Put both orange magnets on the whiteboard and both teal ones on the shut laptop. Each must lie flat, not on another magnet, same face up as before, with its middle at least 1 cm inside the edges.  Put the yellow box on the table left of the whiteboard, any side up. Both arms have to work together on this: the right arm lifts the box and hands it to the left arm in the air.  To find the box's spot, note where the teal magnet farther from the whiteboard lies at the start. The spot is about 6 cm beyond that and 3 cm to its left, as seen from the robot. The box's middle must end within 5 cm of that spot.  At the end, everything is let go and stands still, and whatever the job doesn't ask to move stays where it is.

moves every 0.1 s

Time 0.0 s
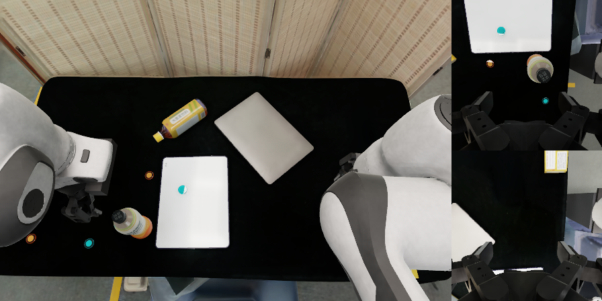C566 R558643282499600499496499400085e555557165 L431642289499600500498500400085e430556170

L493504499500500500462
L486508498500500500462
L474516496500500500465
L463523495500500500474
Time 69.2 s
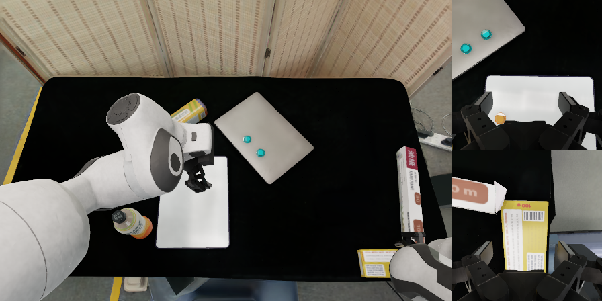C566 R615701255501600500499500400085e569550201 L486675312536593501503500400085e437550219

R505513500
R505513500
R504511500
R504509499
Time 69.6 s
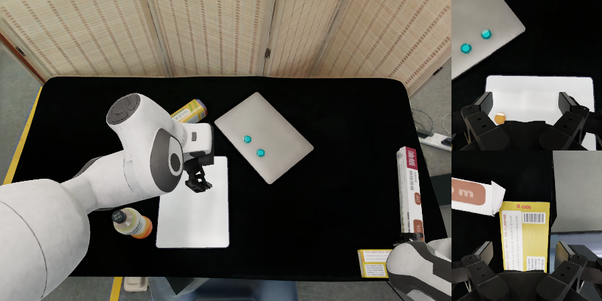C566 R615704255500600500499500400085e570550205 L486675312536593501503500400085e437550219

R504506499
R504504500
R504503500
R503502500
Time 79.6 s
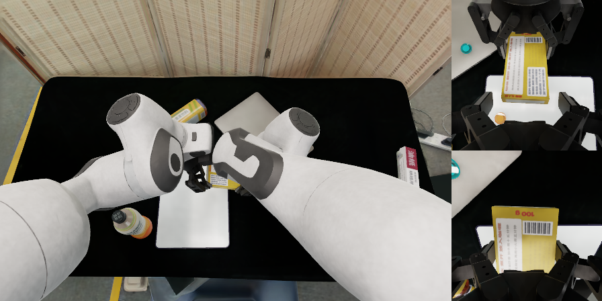C566 R505691313464593499502500400072e542554229 L486675312536593501503500400085e437550219

hold
hold
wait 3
L501503500
L503507501
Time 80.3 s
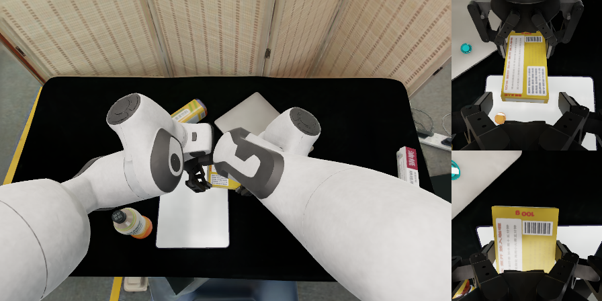C566 R505691313464593499502499400072e542554229 L486675313536593501503500400085e437550219

L505512501
L506515501
L507516501
L508514501
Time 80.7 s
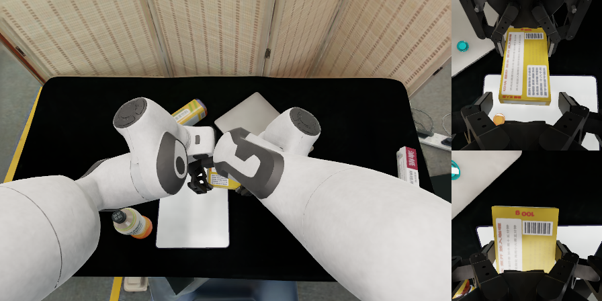C566 R505691313464593499502499400072e542554229 L486679312534594501503500400085e438551222

L508510501
L508508502
L508507502
L509507502
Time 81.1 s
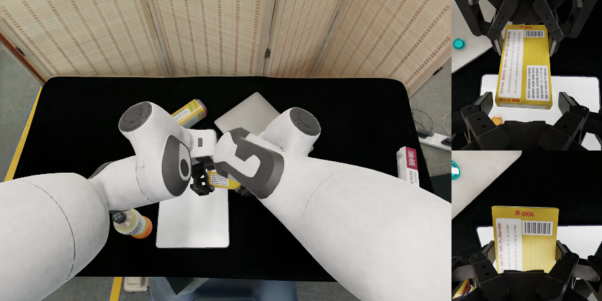C566 R505691313464593499502499400072e542554229 L487682312534594501504499400085e439551224

L509508502
L508505502
L507503503
L507501503
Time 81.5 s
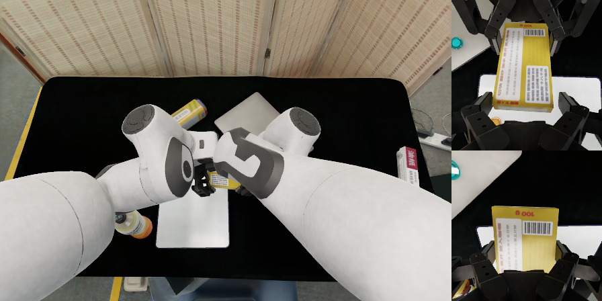C566 R505691313464593499502499400072e542554229 L487684312534594501504499400085e440552225

L507499503
L507499503
L507498503
L506499503
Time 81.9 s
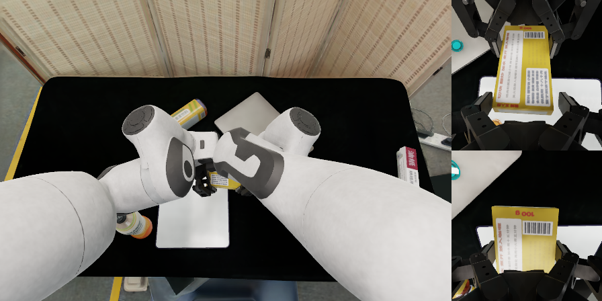C566 R505691313464593499502499400072e542554229 L489684312535594501504500400085e440552225

L503499503
L501500503
L499500502
L498500501
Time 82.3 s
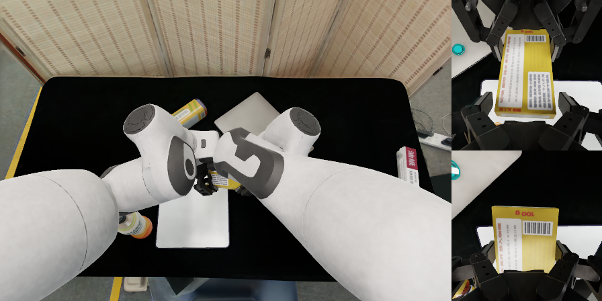C566 R505691313464593499502499400072e542554229 L489684313536593501503500400085e440552226

hold
hold
hold
hold
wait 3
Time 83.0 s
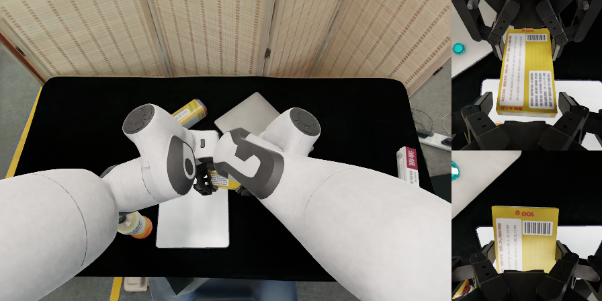C566 R505691313464593499502499400072e542554229 L489684313536593501503500400085e440552226

L500500499499500500460
L500500499499500500460
L500500499499500500460
L499500500499500500460
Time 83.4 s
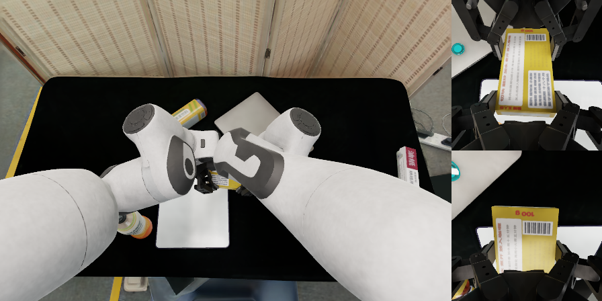C566 R505691313464593499502499400072e542554229 L489684313536593501503500400071e440552226

L499500500499500501460
L499500500499500501460
L499500500499500501460
hold
hold
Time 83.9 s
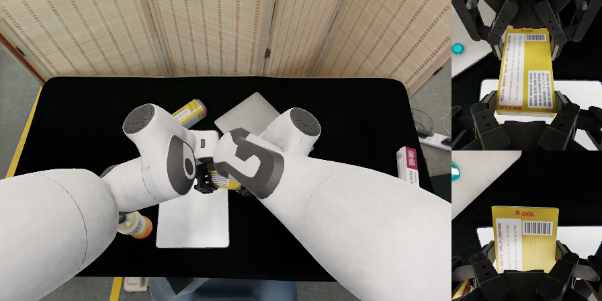C566 R505691313464593499502499400072e542554229 L489684313536593501503500400070e440552226

hold
hold
hold
hold
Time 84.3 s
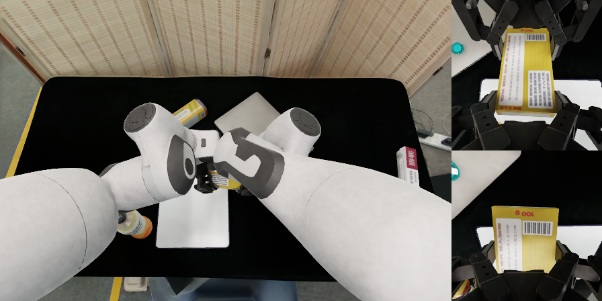C566 R505691313464593499502499400072e542554229 L489684313535594500503499400070e440552226

R500499500501499499514
R500499500501499499513
R500499500501499499513
R500500500501500499507
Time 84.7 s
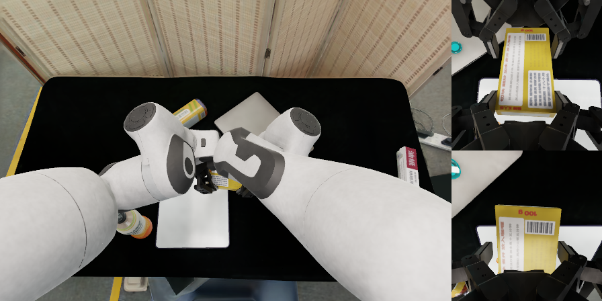C566 R505690313464593499503500400085e542554229 L489684312535594499503498400070e440552226

L501499502
R501502500 L502498502
R502502499 L502498502
R502502499 L501498501
